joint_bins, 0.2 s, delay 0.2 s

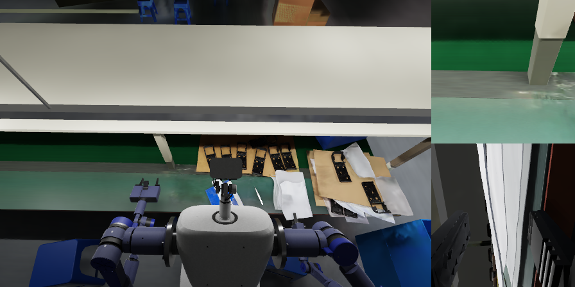R joints -100 52 77 -96 49 -54 72, 213 -462 25, 99 -1 -11, -11 0 -99, 30. L joints 73 93 -79 -123 23 29 -17, 375 432 194, 93 1 -38, 1 -100 0, 82. Camera -94 32 1398, 52 0 -85, 1 -100 0

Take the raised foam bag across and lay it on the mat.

128 128 128 127 128 128 127 0 128 128 128 128 128 128 128 255
